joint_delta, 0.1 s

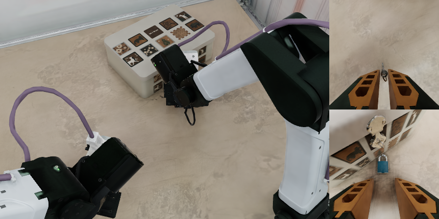R joints 20 104 49 -1 25 30, 403 -242 15, 62 -24 -75, -32 -95 3, 39. L joints -68 91 56 -36 -26 -30, 195 24 72, 51 -10 -85, -48 -86 -19, 13. Camera -120 -12 697, 57 -19 -80, -33 -94 -1

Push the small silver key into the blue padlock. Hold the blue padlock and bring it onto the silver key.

R481517527525483469497 L500500500500500500493
